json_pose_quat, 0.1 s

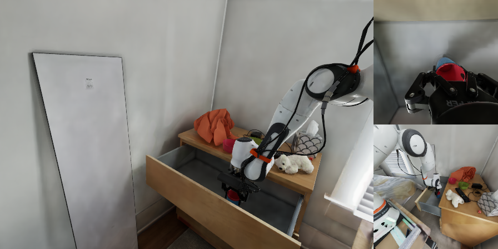R 553 -85 -166, -1 1 -100, 98 17 -1, 71. Camera 160 602 504, 71 -61 -35, -63 -78 7
{"arm": {"position": [0.553, -0.085, -0.166], "rotation": [0.007, -0.642, -0.766, 0.001], "gripper": 0.071}}

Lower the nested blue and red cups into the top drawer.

{"arm": {"position": [0.566, -0.078, -0.177], "rotation": [0.002, -0.639, -0.769, -0.002], "gripper": 0.088}}
